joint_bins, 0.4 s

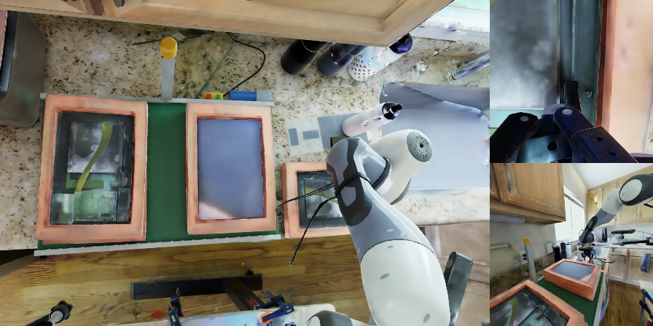R joints -13 31 -18 -106 14 136 52, 556 -317 39, -1 0 -100, 100 -1 -1, 54. Camera 452 199 934, 13 -25 -96, -4 -97 24

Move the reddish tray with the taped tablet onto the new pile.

128 128 128 128 128 128 127 34
